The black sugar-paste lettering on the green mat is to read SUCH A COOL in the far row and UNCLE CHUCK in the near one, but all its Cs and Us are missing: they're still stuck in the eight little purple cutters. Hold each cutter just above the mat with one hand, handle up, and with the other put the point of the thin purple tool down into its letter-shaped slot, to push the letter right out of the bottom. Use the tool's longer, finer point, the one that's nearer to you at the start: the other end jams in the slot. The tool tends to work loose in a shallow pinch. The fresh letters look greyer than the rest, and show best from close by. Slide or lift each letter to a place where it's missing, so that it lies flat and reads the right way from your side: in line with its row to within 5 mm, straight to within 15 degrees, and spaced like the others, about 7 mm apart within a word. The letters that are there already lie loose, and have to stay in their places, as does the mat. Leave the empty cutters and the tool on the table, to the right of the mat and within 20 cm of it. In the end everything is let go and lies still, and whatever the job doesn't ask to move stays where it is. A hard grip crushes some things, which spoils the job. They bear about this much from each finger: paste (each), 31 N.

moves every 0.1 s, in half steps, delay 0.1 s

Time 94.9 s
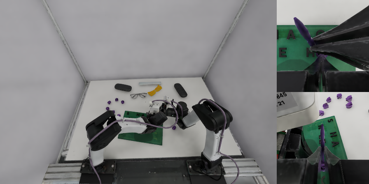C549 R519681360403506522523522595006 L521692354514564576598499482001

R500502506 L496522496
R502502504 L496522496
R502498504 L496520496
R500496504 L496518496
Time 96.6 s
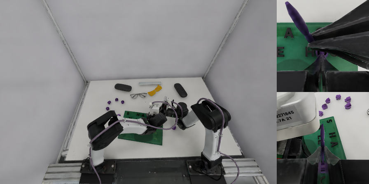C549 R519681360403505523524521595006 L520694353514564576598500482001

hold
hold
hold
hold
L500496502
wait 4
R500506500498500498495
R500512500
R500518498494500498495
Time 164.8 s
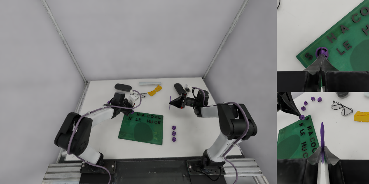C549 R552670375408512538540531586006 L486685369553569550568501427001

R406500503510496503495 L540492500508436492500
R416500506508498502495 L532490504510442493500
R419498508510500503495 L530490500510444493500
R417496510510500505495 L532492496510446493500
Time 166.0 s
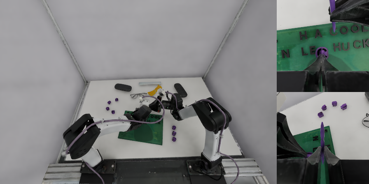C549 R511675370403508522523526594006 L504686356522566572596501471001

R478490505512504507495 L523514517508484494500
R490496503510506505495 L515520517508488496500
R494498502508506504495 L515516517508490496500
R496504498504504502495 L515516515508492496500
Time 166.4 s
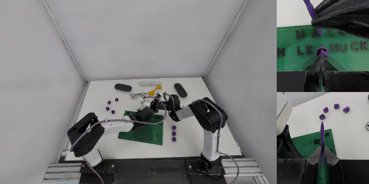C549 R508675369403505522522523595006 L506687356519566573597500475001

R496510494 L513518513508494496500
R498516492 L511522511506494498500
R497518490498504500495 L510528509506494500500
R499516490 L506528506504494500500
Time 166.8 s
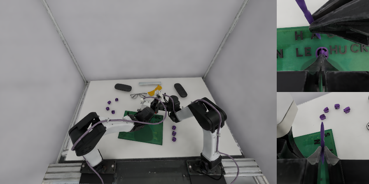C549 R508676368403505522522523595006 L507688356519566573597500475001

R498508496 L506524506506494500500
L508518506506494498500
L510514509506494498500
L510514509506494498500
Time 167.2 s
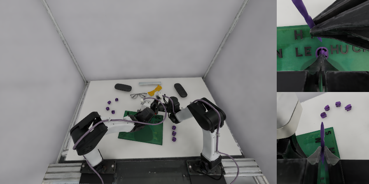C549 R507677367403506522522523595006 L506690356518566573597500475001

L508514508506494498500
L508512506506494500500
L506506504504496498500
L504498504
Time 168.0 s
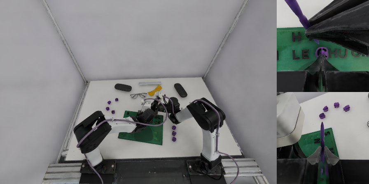C549 R507677367403505524524523594006 L508692357517564575598500478001

hold
R499506490502502500495 L498510498
R497508482504504502495 L498518498
R497508482504504502495 L498518498
R497502486506506504495 L498516500
R496498492508508504495 L500508500
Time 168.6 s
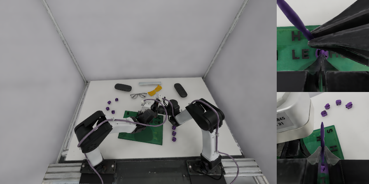C549 R507680364403505524525523594006 L507693357516564575598501478001

R498498492508508504495
R496498492508508504495
R498500498504506504495
R500506502
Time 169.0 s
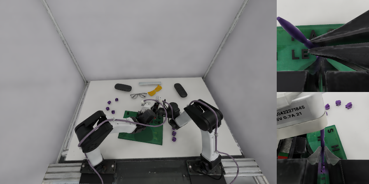C549 R506680362404503528528521594006 L507694357516564575598500478001

R500506502
hold
R500496502
R500492504
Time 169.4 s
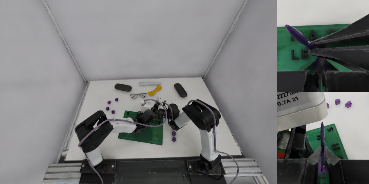C549 R506682362404503528528522593006 L508694357517564575598500478001

R500492504
R500494502
R500494502
R500494502
R500496502
R500496502
R500496502
hold
R500496502
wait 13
R500502500500500498495
R500506500498500498495
R500512500
R500516498496500496495
R500522500
R500528498
R502530500
R502538500
R502542500
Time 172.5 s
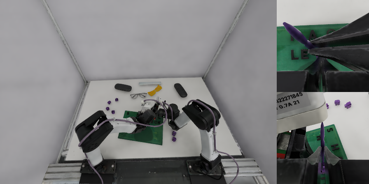C549 R506682362404503529529522593006 L508694357517564575598500478001

R500538498
R502540498494500496495
R502542496492500494495 L502494502
R504544496490500493495 L504492502
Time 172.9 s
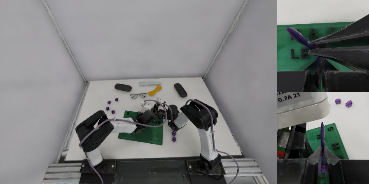C549 R506684362404502528528522594006 L507695356516565574598501478001

R504548494488500491495 L504492504
R506554492487500489495 L504492504
R506554494487500489495 L504492504
R508560492485500487495 L504492502
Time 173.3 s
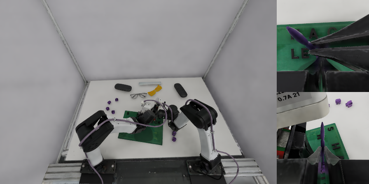C549 R506684361404502528528522594006 L507695356516565574598501478001

R509566490483500485495 L504492502
R509566490483500485495 L504492504
R511572489481500485495 L504492504
R511578487479500483495 L504492504
R513580487479500483495 L504492504
R513584485477500481495 L504488506504498498500
R515590483475500481495 L506482508504498496500
R515592483475500481495 L505482510504498496500
R515596483473500479495 L505482510504498496500
R517602481469500476495 L506482508504498496500
R517604481469500476495 L508482508504498496500
R517604479469500476495 L508482508504498496500
R519606479469500476495 L508482508504498496500
R519608479469500476495 L508482508504498496500
R519610477467500474495 L506482508504498496500
R519612477467500474495 L506482508504498496500
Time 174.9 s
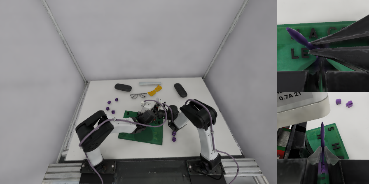C549 R506684361404501528527522594006 L507695356516565574598501478001

R521614477465500474495 L508482508504498496500
R521616477465502472495 L508484508504498496500
R521620475463502472495 L508484508506498496500
R523622475463502472495 L505484510506498496500
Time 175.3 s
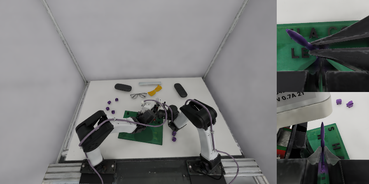C549 R506685361404502528528522593006 L507695356516565574598501478001

R521612475465502474495 L502490506
R522608471467498474495 L502500506
R522610469465498474495 L502502504
R522616467463498474495 L502502504
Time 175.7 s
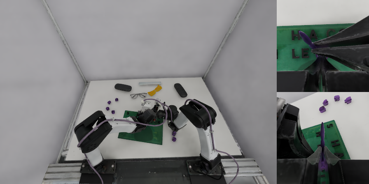C549 R506686362404504529529523593006 L507693357516564575598500479001

R524622467461498472495 L502502504
R524626465461498472495 L502502504
R524630463460498470495 L502502504
R526636463456498468495 L502502504
R526636463456498468495 L502502504
R526636463456498468495 L502502504
R526636461456498468495 L502502502
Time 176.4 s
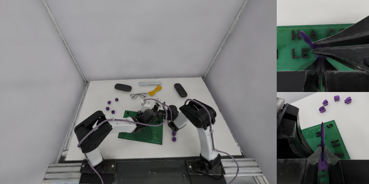C549 R506686362404504529529523593006 L507693357516564575598500479001

R526636461456498468495
R526636459456498468495
R526636459456498468495
R526636459456498468495
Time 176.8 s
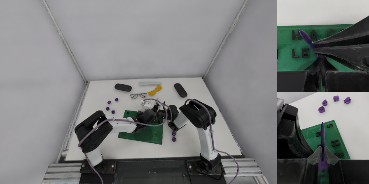C549 R506686362404504529529523593006 L507693358516563576598500480001

R526636457456498468495
R526636457456498468495
R526636457456498468495
R526636457456498468495
R526636457456496470495
R526636457456496470495
R500500500500500500495 L500500500
hold
R500504500
R500510496
R500494498496498496495 L500504496
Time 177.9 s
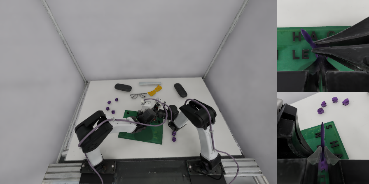C549 R507686363405503530530522593006 L508692358515562577598500480001

R500478498494498496495 L500504494
R502462502494498496495 L500506494
R500450506 L498508492
R498446504 L493514488494502504500
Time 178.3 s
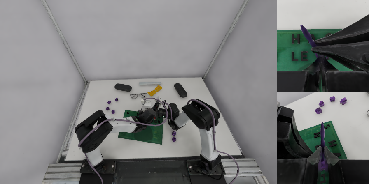C549 R508684365406506533533524591006 L509690359517560578598499480001

R492450500502492504495 L487520483492502508500
R495458516502494502495 L487504487492502508500
R500468530498494500495 L486488491494500508500
R501478526496496498495 L486486493494500508500
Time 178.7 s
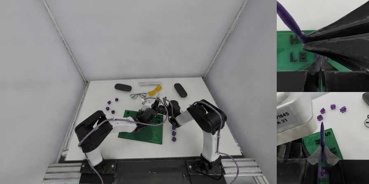C549 R507676366405504531531523592006 L509691359517561577598498479001

R505484516 L492482496
R506494502 L494486496
R502500496496496498495 L490494495
L490496495
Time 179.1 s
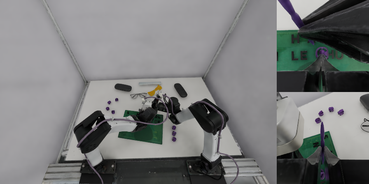C549 R507674369405504532532523592006 L509689359517562577598499479001

L494494498
R502496500 L496492500
R502494502 L500494502
R500494502 L498498500
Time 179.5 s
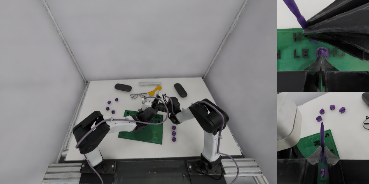C549 R507675368405506530531525592006 L508688358516563576598500479001

R500496502 L500502500
hold
hold
R501492514500496500495
R503486526
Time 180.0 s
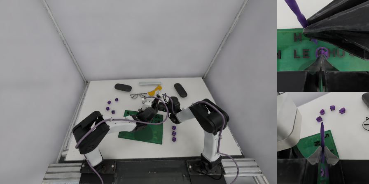C549 R507674369405505530530525592006 L508688358516563576598501479001

R533486526 L496488500
R561498517496498498495 L494476500500496500500
R586510501490500497495 L509474484500500500500
R595514491488500497495 L526476471500502500500
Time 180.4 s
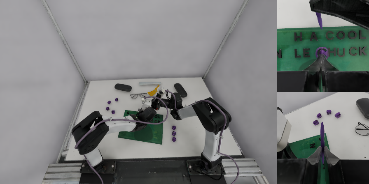C549 R513670375405503530530523593006 L508687358516563576598501479001

R585520478488500495495 L534486462500504500500
R581526474486498495495 L545496442500508502500
R581528474484498495495 L552502435500510504500
R581528476484498495495 L554502435500508504500
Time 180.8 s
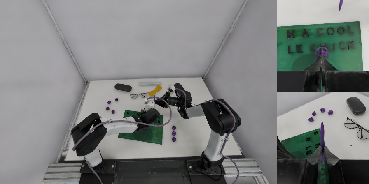C549 R527668376406504533533524591006 L514684353520563575597499474001

R585528480484502497495 L556504435500508504500
R585528480486502497495 L555512437500508504500
R581528480488502497495 L549522437500508508500
R571526484488502497495 L550528435499508510500
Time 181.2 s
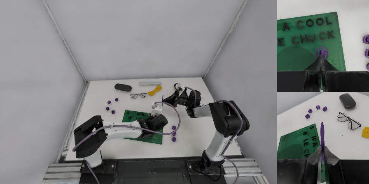C549 R541667377407505537537526589006 L524682343528563573594497467001

R559524483490502497495 L550524433499508510500
R547524482490502497495 L549520437502508508500
R529526482490500497495 L549520437502508508500
R513530481490500499495 L549522437502508508500
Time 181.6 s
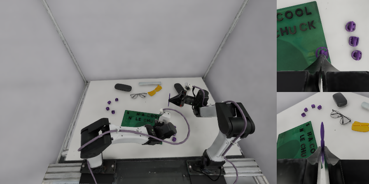C549 R552666378409506540540527588006 L534682332533563570591498459001

R499530480490498499495 L547524438502508508500
R497530482492498500495 L549522437502508508500
R497530482492498500495 L551520437502510506500
R497530482492498500495 L555520437502510506500
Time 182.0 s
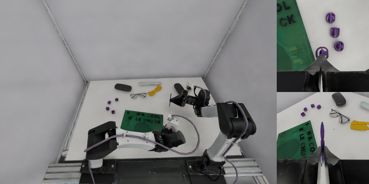C549 R553666378409506540540527588006 L543682323538564567588497452001

R497528486492498500495 L555524441504510504500
R498520492 L551528447504508502500
R498512498 L536532460504504502500
R498512498 L517544477
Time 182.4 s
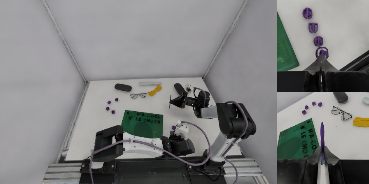C549 R553668376408507539540529587006 L553683314544563564584496446001

R498510498 L507548490504496504500
R498510498 L502550498504496504500
R498508500 L500550498504496504500
R500504500 L496548498504496504500
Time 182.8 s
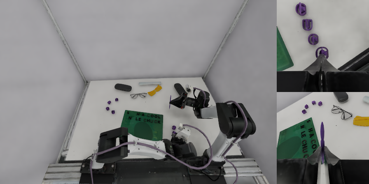C549 R553669375408507539540529587006 L554686312544564563584497445001

L494546498504496504500
L490548497504496506500
L486552497506496506500
L482556497506496508500
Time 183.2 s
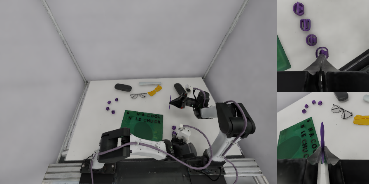C549 R553670375408508539539530587006 L555688312544564563584496445001

L480556497506496508500
L480552497503498510500
L480548497503498510500
L480544495504498508500
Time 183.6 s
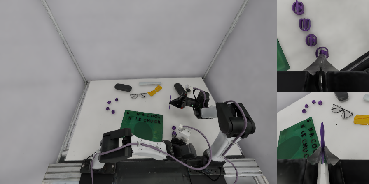C549 R553670375408508539539530587006 L555690312544563564584496446001

L480544495504498508500
L480544497504498508500
L482540495503498510500
L490524495502498506500
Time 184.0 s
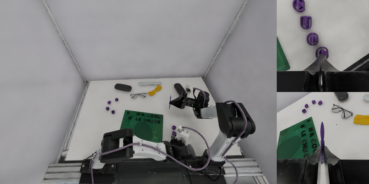C549 R553670375408508539539530587006 L554693312542564564584499446001

L496506498
L498496500
L498496502
L498496502
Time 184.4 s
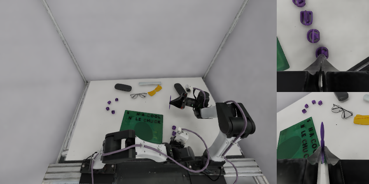C549 R553670375408508539539530587006 L553695312541564565584500446001

L498496502
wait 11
L500498500500500500532
L500498500500500500532
L500498500500500500527
hold
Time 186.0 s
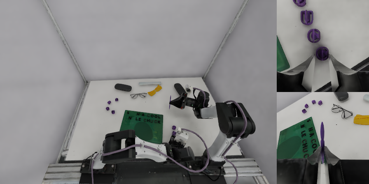C549 R553670375408508539539530587006 L553696312541564565584501446030

L502496500
L502496500
L502496500
L500486500500500500516
L496478500500500502516
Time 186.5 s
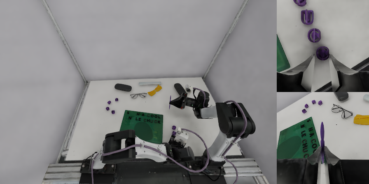C549 R553670375408508539539530587006 L553696312540565565584501446033

L500468496498500500511
L506460494496500496500
L485464509490494495500
L465470524484488495500
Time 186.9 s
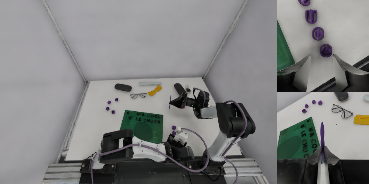C549 R553670375408508539539530587006 L551693311539565565585502447045

L467478522484490495500
L446496533480486497500
L434512533478486501500
L422524534476486505500
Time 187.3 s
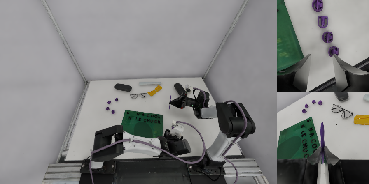C549 R553670375408508539539530587006 L545687316537567564588496452045

L443518525480490503500
L447512525480490501500
L445512523478490501500
L428516530476486501500
